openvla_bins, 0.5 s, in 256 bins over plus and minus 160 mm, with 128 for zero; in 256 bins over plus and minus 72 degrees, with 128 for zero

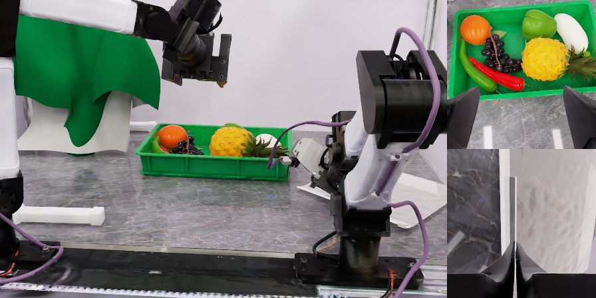R 259 101 1061, 3 31 95, 53 -81 25, 1. L -49 -149 1091, 16 5 99, 98 8 -17, 84. Camera 489, 0 -94 -35

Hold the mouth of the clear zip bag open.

127 128 128 128 128 128 0 127 127 128 128 128 128 255
